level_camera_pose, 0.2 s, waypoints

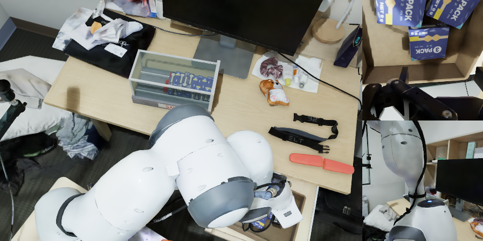R 352 1093 190, 38 93 0, 33 -14 93, 88. Camera 1122, 0 90 43, 100 0 0
R588773298538593500533486593088

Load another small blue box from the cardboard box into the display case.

R588778295542591499532486594087
